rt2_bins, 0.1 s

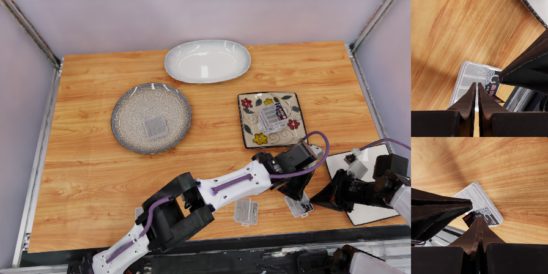R 183 -279 39, 30 51 -81, -34 -73 -59, 0. L 196 -242 25, -5 -67 -74, -60 -57 56, 0. Camera 50 43 795, 40 -1 -91, -2 -100 0

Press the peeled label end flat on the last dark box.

0 125 133 128 128 128 128 255 128 128 128 128 128 128 255
